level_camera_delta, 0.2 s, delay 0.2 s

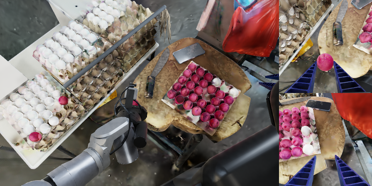R 544 724 382, -47 71 53, 75 0 66, 46. L -24 752 278, 9 72 69, 99 0 -13, 41. Camera 984, 0 91 40, 100 0 0

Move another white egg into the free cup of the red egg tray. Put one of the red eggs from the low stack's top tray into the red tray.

R501500500500500500499 L627500525500536500494
